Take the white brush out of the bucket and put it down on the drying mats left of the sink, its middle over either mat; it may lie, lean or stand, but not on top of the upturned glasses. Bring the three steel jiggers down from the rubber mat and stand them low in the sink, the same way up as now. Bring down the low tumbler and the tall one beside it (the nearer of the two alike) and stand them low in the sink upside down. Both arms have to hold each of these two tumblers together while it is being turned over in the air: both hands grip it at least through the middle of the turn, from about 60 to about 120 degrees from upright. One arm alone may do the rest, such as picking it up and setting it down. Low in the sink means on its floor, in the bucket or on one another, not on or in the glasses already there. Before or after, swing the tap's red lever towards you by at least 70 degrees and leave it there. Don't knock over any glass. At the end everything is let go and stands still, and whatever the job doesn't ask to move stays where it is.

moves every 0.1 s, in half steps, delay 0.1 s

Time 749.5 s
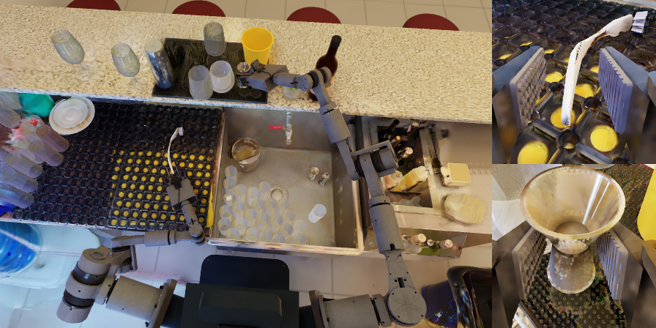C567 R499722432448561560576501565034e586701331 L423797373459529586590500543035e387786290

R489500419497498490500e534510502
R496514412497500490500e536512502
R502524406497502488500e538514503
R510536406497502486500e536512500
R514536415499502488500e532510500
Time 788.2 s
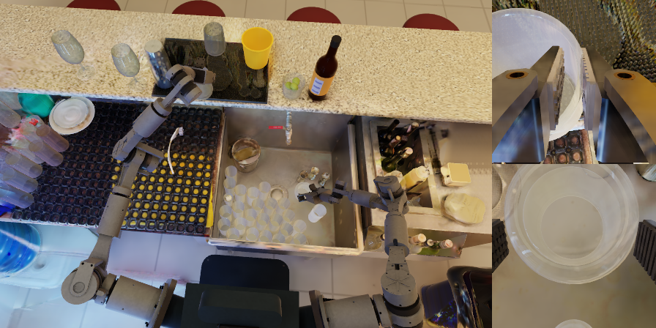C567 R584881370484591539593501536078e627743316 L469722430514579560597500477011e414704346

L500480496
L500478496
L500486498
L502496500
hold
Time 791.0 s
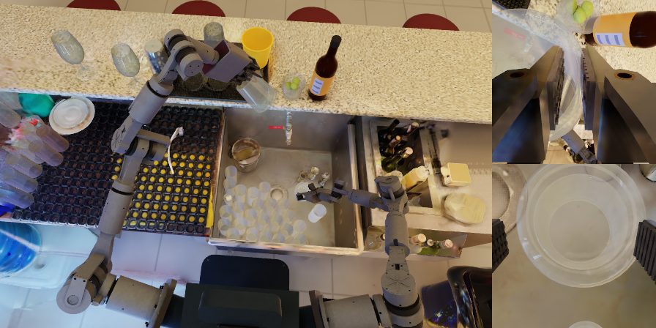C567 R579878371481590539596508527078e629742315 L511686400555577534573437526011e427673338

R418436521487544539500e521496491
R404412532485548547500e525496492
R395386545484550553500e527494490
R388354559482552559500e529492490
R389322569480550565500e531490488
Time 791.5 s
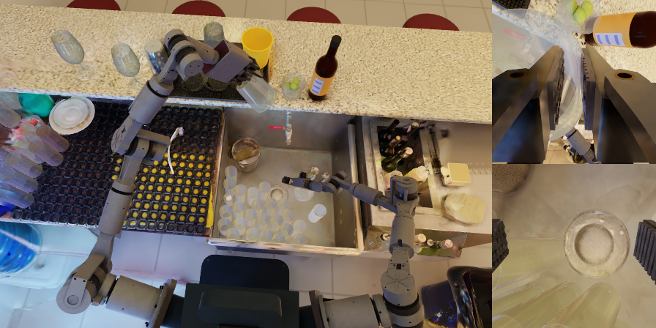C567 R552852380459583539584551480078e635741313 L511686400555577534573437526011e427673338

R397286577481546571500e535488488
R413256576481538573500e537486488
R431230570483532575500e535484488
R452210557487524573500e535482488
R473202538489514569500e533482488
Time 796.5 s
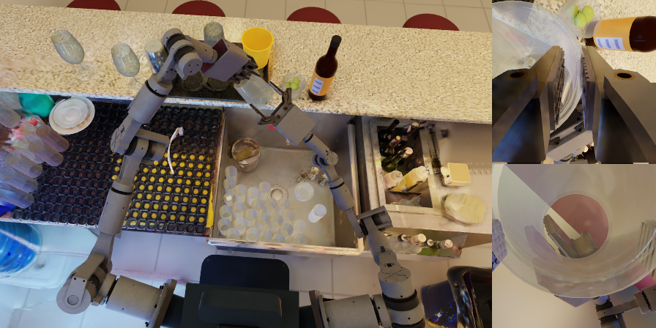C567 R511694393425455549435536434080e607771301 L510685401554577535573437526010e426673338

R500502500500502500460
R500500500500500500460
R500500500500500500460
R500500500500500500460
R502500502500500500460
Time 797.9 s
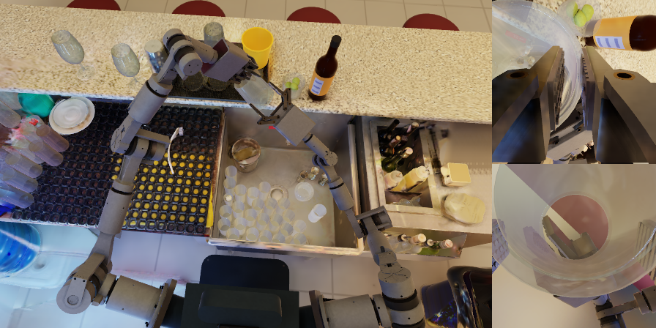C567 R511694393425455549434536434079e606771301 L511685401554577534573437526010e426673338

hold
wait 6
R498504500e494502500
R496510504504496502500e472508494
R496514504510492505500e449516489
R500514504511492511500e437518486
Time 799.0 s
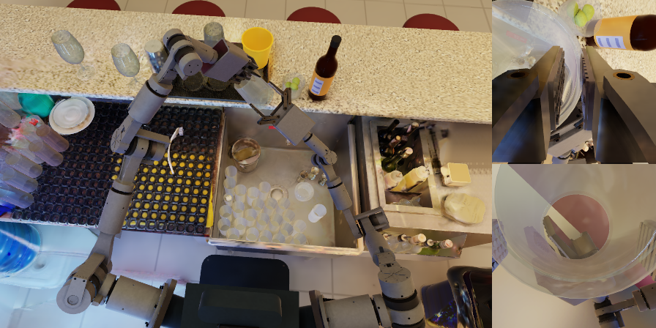C567 R511696394425453545436539434079e602772300 L511685401555577534572436527010e426673338

R504512500511494515500e441516484
R506506498507496513500e459510489
R504502500e482504495
hold
hold
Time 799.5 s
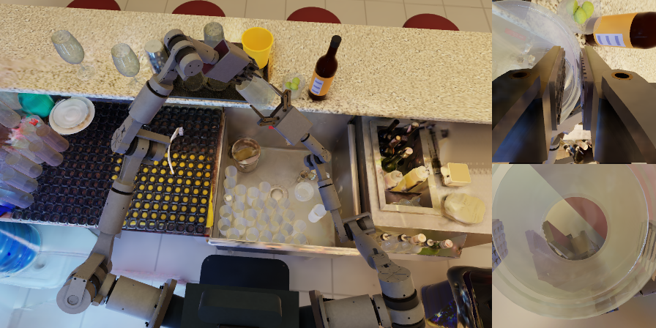C567 R512697394427444540434538435079e593774298 L511686400555577534573437526009e427673338

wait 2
R496500504504502496500e498498504
R489500509511508493500e493492510
R489498511511508493500e493492510
R494498504506504496500e496494506
hold
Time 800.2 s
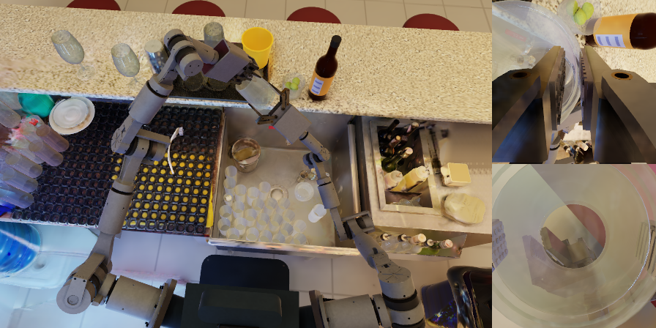C567 R510698395427445541433544440079e592773299 L511686401555577534573437526009e427673338

hold
hold
hold
R498498500500500500460
R498498500500500500460
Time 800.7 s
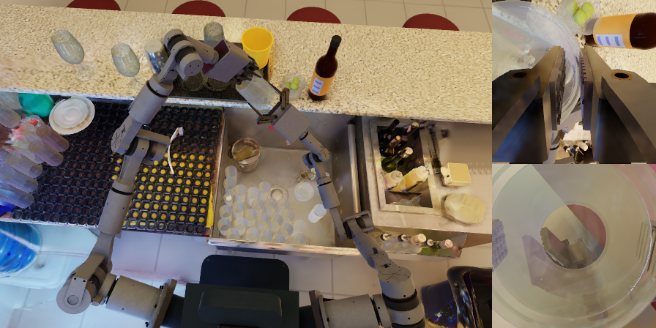C567 R511698396427445541433545441075e592773299 L511686401554577534573437526009e427673338

R500500500500500500460
R500500500500500500460
R498500500500498500460
hold
hold
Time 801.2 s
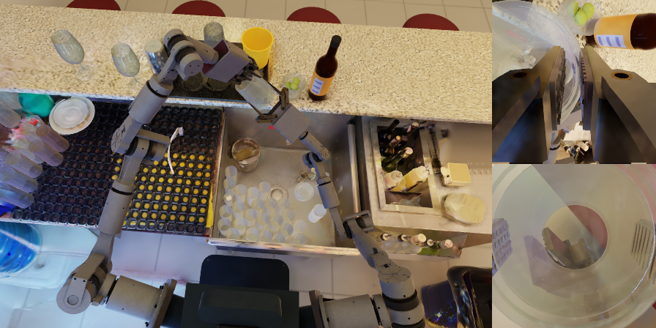C567 R510698396427445541433545440075e594772300 L511686401554577534573437526009e426674338

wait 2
R504502498493500485490 L498502502493500485492
R508502497488500471490 L494504504488500471492
R510502495486500463490 L492510505484500465492
R510502495486500463490 L490510505484500465492
R510498495488500463490 L488510505484500465492
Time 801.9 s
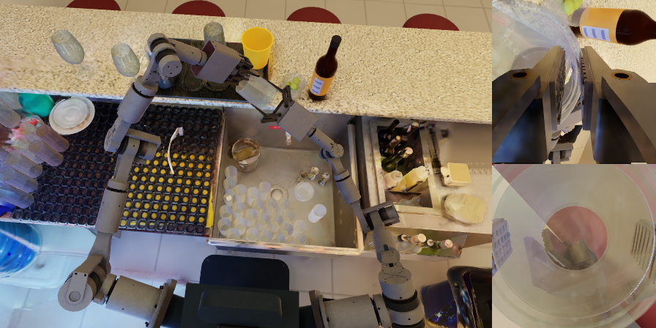C567 R512698396417468546445553435075e618758308 L510687402571565527556424533009e415686344

R508498497488500463490 L490512505486500465492
R508496497486498463490 L490514505486500465492
R512494499486500463490 L490514505484500465492
R510492499488500463490 L492514505484500465492
R508490497488500465490 L492514505486500465492
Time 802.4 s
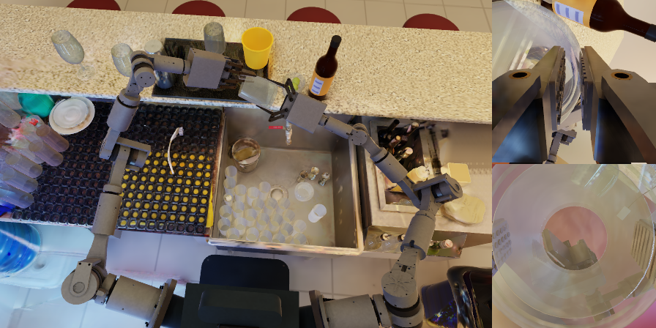C567 R514698395412503547464559428075e642719317 L508689402589541520529415544009e402707347

R508488499488500465490 L492516505486500465492
R506488498486500465490 L492518503486500465492
R504486498486500465490 L492518503486500465492
R502486498488500467490 L494518504486500467492
R500486500493500482490 L496512504491500481492
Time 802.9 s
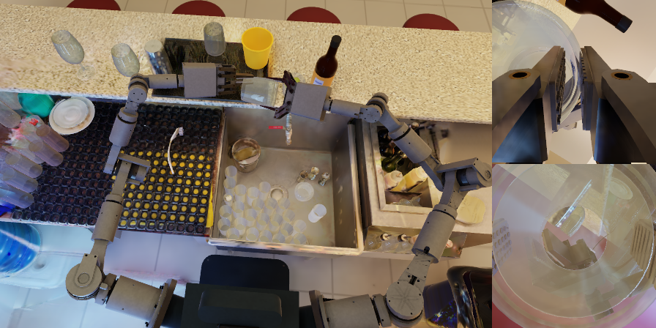C567 R516697395418538544484558420075e640691319 L507691403598512516501417555009e397729344

R498486498493500483490 L496510502491500483492
R500492498490500477490 L496510502491500477492
R498488500491500479490 L498512502491500477492
R496490500493500482490 L498512502491500479492
R496490498493500482490 L498510502491500481492
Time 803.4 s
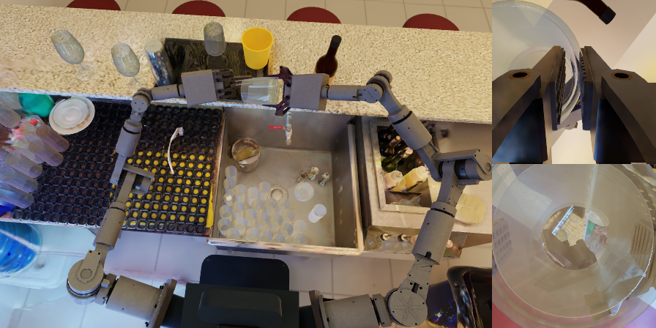C567 R516696394427555540494553416075e630679321 L507693403599495516486422561009e398742339

R496490498493498483490 L498510502493500482492
R496490498493498487490 L498510502495500486492
R496492498493500487490 L498510500493500487492
R496492498495500488490 L500506500495500486492
R494492498495500490490 L500506500497500488492
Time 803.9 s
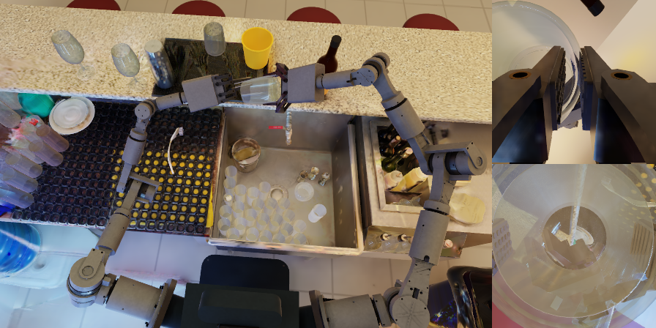C567 R516695394436568536502548413075e619671322 L506694403597482516475429566009e401751335

R496494500495500490490 L500508500495500490492
R496494500497500490490 L500506502495500490492
R496494498497500490490 L500506502497500490492
R496494498495500490490 L498506500497500490492
R494494498495500492490 L500506500495500490492
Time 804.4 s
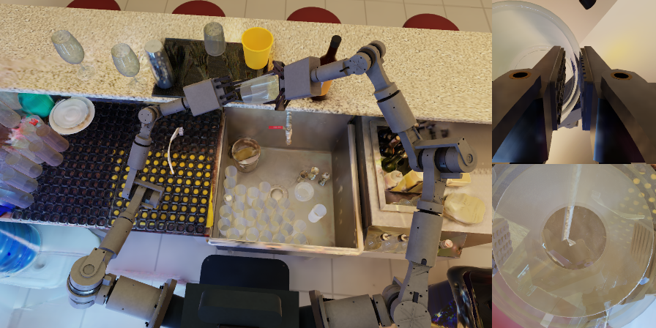C567 R516695394443575533506544410075e609665322 L506695403595473517469435569009e404756331

R494494498495500492490 L500506500495498490492
R496496500495500490490 L500506500497498490492
R492496497495500490490 L500508500497500490492
R494494496495500492490 L500508502497500488492
R496494498496500494490 L500504500497500492492
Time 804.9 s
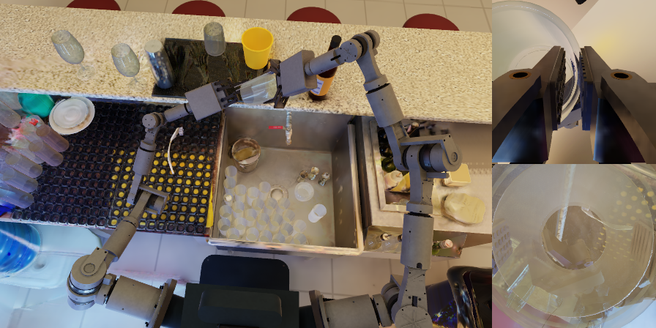C567 R516695394451582529511539409075e599661320 L506697403591464519462441571009e407761328

R494496498 L500502500498500496540
R494498498 L500500500500500500540
L500502500500500500540
L500502498502500500522
L500502500502500500508
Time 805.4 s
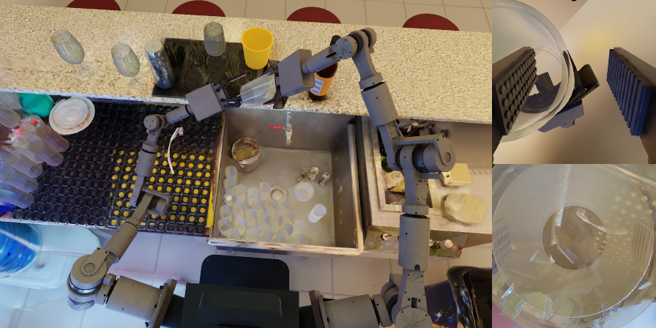C567 R516695394453583528511538408075e595660320 L506696404590462520460443571051e409762326

hold
hold
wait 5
L480512499e488508493
L442534494e467524482
L434538494e465528478
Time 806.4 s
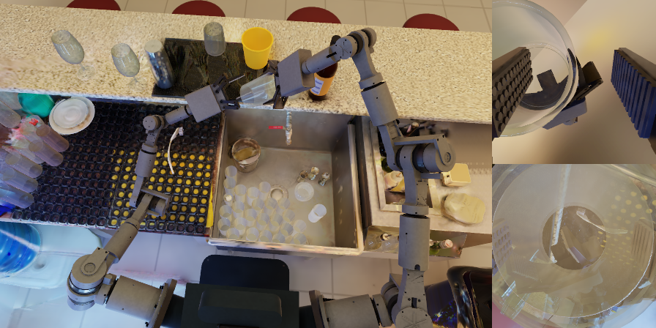C567 R516695394453583528511538408075e595660320 L501699402590461518461442571052e407763326

L462522501e481514489
L490506501
hold
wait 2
R550524497496494494490e530514508
R643568486489484485490e587542520
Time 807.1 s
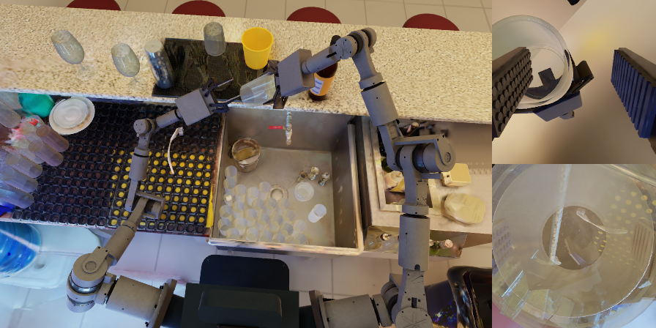C567 R517696392453584526516537408075e597661320 L496701403590461520459443571052e404766323

R665576485487484483490e599550519
R592538496493494491490e550528507
R518506501
hold
hold
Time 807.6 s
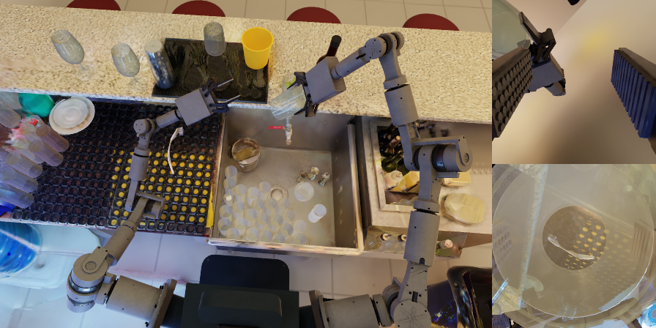C567 R540706391458589518524530408075e609669323 L496701403590461520459443571052e404766323

hold
R512528501498498496490e504512504
R544606505491494481490e507544517
R588702500482486465490e508586529
R630774479471478454490e514622533
R656804442461470449490e518644527
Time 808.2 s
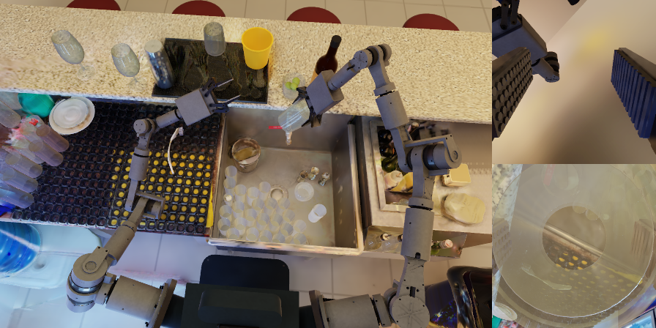C567 R556742390478597504539513409075e611682326 L496701403590461520459443571052e404766323

R593682452476482470490e513590513
R599672432474480472490e518594503
R639716393460466463490e520626497
R657728364452468463490e525640490
R618664380462472475490e523610482
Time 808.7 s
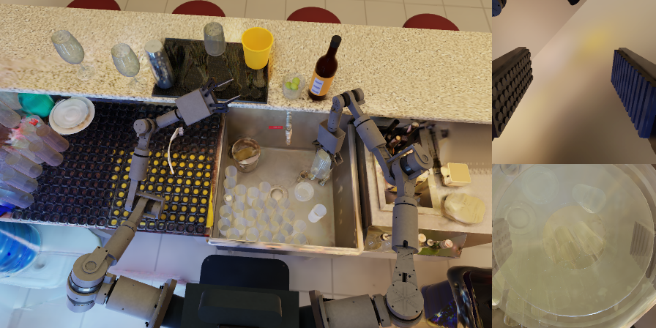C567 R592799367515595471559468426075e615710329 L496701403590461520459443571052e404766323

R569592422475482486490e513566487
R526536468490494495490e504526494
R503506492
hold
hold
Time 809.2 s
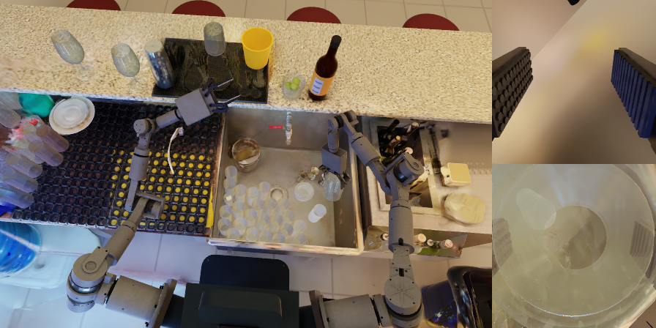C567 R600810357523590463563457435075e618723326 L496701403590461520459443571052e404766323

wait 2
R504514504502502498490e496506500
R509548515510502495490e498526496
R514590527518504493490e501550488
R520628533524504494490e501572478
R524650538531504492490e504588468
